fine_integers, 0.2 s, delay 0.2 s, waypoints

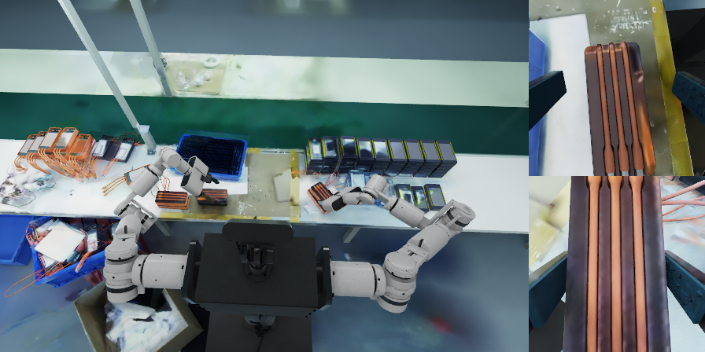R 447 -299 104, 42 28 -86, 57 -82 1, 67. L 466 246 104, -8 -51 -86, -99 11 2, 93. Camera -181 -25 1349, 51 2 -86, 4 -100 0
44743,-29871,10366,-27616,-8659,-7560,6712,46584,24638,10387,17949,-19990,4702,9340

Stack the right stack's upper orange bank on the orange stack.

44814,-29885,10408,-27597,-8737,-7500,2658,44641,11249,15060,13524,-22782,3610,9400
